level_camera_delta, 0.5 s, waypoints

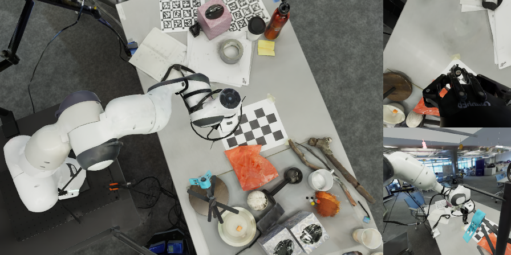R 110 1372 274, -1 100 1, 51 -1 86, 30. Camera 1465, -1 99 17, 100 1 0

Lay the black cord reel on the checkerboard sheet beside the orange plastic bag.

R572536488498514499471
